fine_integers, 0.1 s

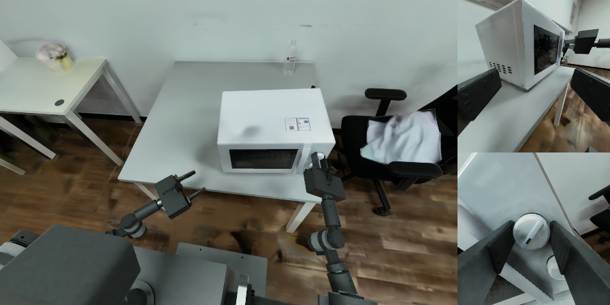R 602 -401 923, 99 12 0, 10 -81 -58, 39. L 457 73 874, 67 -75 0, -75 -67 0, 86. Base. Camera 129 -187 1642, 53 17 -83, 18 -98 -9
60213,-40088,92310,-18622,4695,-17881,3873,45742,7322,87363,17206,-7711,17233,8600,0,0,0

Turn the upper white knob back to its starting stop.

60209,-40137,92286,-20658,943,-20391,3424,45741,7319,87355,17222,-7717,17240,8600,0,0,2
